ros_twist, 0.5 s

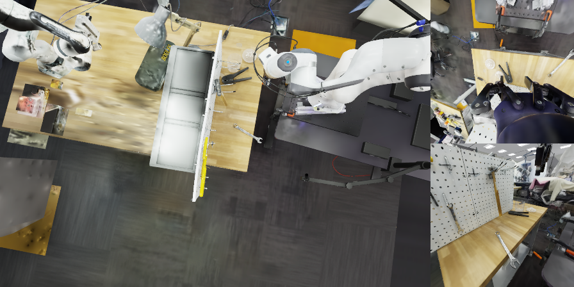R 368 57 321, 11 -25 -96, -17 95 -27, 61. Camera 461 589 1530, 4 -10 -99, -96 -29 -1

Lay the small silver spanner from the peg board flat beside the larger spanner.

twist: {linear: {x: 0.012, y: 0.110, z: -0.052}, angular: {x: -0.16, y: -0.16, z: -0.04}}
gripper: {position: 0.062}
